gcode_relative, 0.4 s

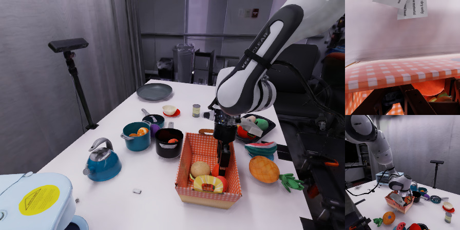R 500 29 35, -6 33 -94, -15 93 33, 47. Camera 518 512 525, 27 -81 -51, -95 -32 0

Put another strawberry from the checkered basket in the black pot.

G91 G1 X-1.5 Y-2.4 Z7.6 A0.0 B0.0 C0.0 S6.7
